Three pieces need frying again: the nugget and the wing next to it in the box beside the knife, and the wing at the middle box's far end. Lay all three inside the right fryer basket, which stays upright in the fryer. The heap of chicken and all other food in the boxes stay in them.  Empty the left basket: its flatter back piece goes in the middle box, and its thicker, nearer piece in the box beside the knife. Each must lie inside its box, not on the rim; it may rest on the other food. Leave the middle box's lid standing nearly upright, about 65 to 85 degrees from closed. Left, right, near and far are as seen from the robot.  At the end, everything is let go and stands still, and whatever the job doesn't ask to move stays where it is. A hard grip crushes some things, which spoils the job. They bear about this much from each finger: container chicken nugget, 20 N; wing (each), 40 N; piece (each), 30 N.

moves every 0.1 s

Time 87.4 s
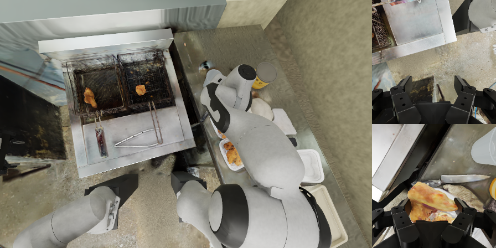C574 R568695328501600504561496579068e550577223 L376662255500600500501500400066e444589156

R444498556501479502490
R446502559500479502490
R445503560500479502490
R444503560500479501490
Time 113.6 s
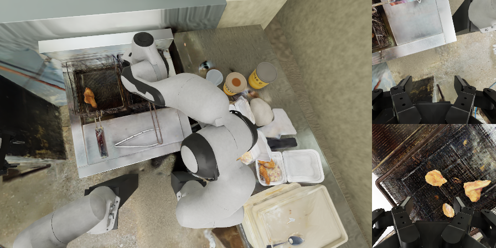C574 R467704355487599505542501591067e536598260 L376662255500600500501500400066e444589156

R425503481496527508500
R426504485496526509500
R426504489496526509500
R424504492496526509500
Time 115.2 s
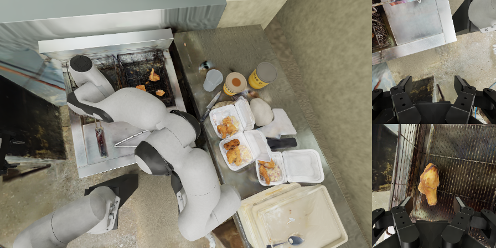C574 R401716339471595509587523544067e506617263 L376662255500600500501500400066e444589156

R492503508
R493502507
R494502506
R494502506
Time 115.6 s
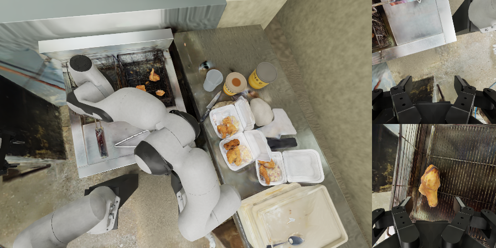C574 R401715340470595509587523543067e505618263 L376662255500600500501500400066e444589156

R495503506
R495503504
R497503503
R498501501
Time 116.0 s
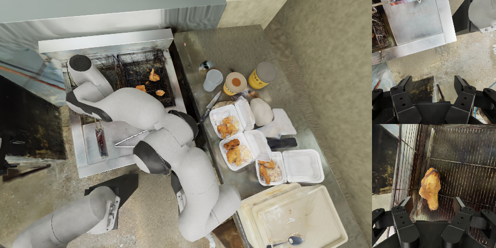C574 R399716341470595510587524542067e504620263 L376662255500600500501500400066e444589156

hold
R501498499
R502498498
R502499498
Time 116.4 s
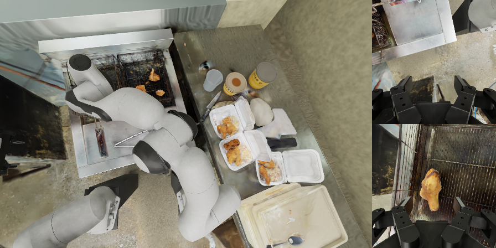C574 R399716341469595509588524542067e504621263 L376662255500600500501500400066e444589156

R502499498
R502499498
R501499499
R501499499
R501499499
R500510492501494495477
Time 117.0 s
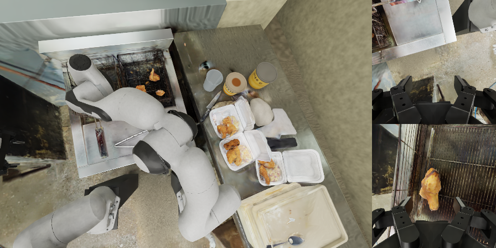C574 R399717341470595509588524542065e503621263 L376662255500600500501500400066e444589156

R499520485501489491477
R496534477501482485481
R493545475502477482490
R491548483502481486500
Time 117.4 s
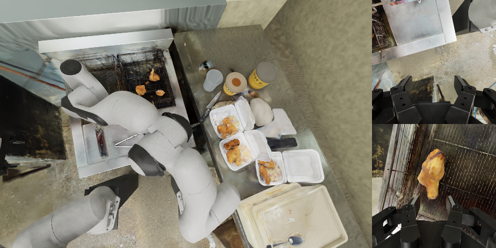C574 R399725332483598503583513555044e500624262 L376662255500600500501500400066e444589156

R491547493502486491500
R493543505502492495500
R496539512503495498500
R497531514503497499500
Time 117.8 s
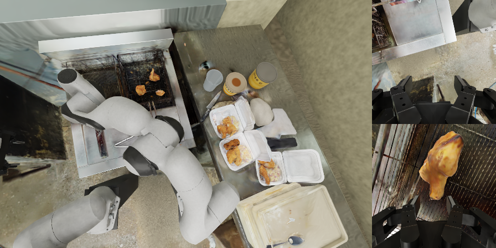C574 R398736329488599502579508561044e495632262 L376662255500600500501500400066e444589156

R496525513503498500500
R495517511503498500500
R494513510503498501500
R495509509503498501500
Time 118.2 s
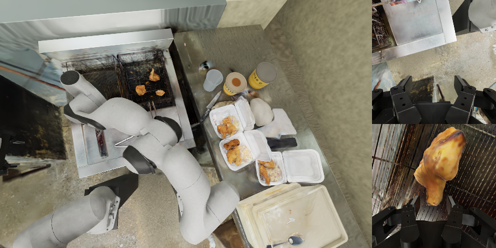C574 R397741330489599502579508561044e494636262 L376662255500600500501500400066e444589156

R496507509503498501500
R497505508503498500490
R498505508503498500490
R498505507503498500493
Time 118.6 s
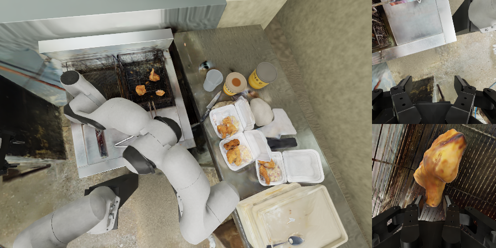C574 R397741330489599502579508561034e493637262 L376662255500600500501500400066e444589156

R498505507503498500500
R498505506
R499505506
R499504505
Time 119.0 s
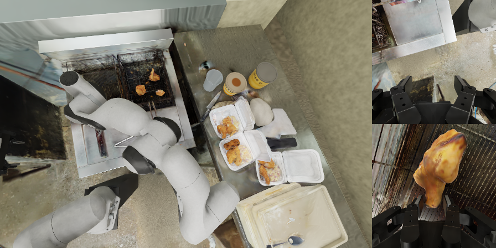C574 R397742331489599504578506563034e493638262 L376662255500600500501500400066e444589156

R499503503
R500503503
R500502501
R507500503500502500500
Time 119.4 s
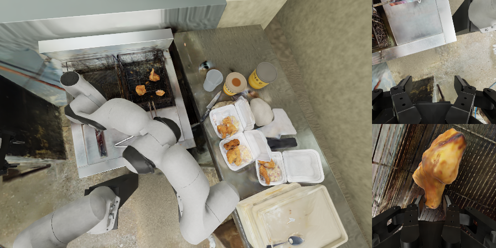C574 R396742332489599504578506563034e493639262 L376662255500600500501500400066e444589156

R514499504501504499500
R519498505501506498500
R524498504501507497500
R524497501500507497500
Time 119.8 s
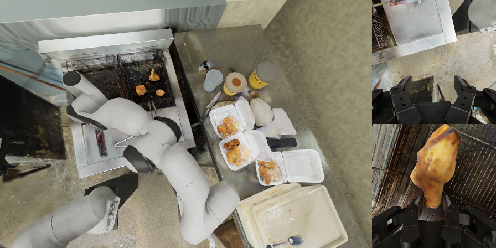C574 R398743334489599506579505561034e493639263 L376662255500600500501500400066e444589156

R524496498500506497500
R521494496500505497512
R517491494499504497512
R513490492499504498509
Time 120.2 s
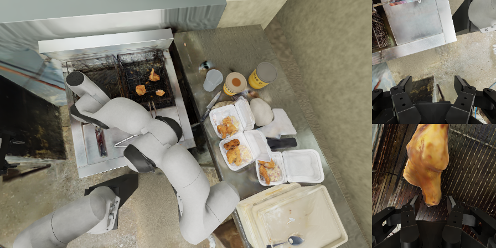C574 R401745336490599508580504560045e494638263 L376662255500600500501500400066e444589156

R510488490499504498500
R509488490499504498500
R509488490499503498500
R509489490499502498500
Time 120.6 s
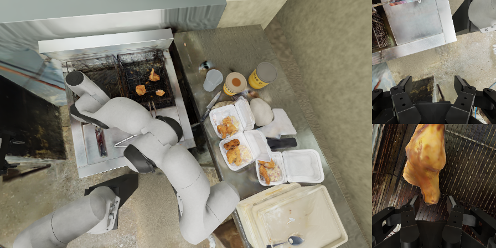C574 R401743336490599508581503558046e494637263 L376662255500600500501500400066e444589156

R509494490
R508500490
R507506491
R506494493
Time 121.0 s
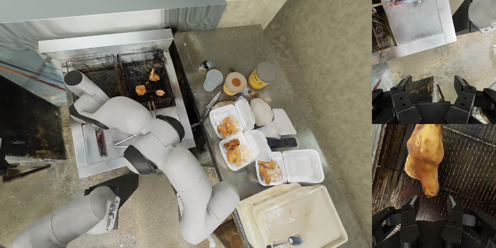C574 R403740334492599508582503557046e495632262 L376662255500600500501500400066e444589156

R504479495
R500454501500500501521
R497435505500501502521
R491436510500502504517
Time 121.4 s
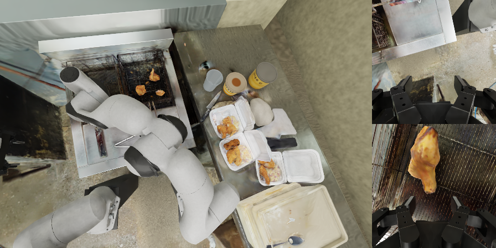C574 R404729336491599510582502557062e497626261 L376662255500600500501500400066e444589156

R486445513499503505509
R485465511498502505500
R484481509497502504500
R485492507497501504500
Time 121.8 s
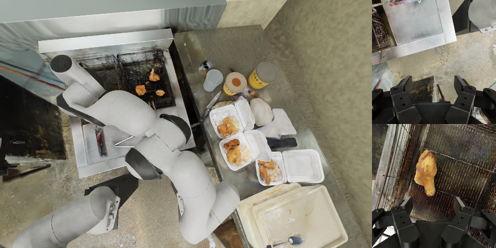C574 R402716339489599512583503555067e499621260 L376662255500600500501500400066e444589156

R485497505497501503500
R486500503497500503500
R486501503496500503500
R487502502496500503500
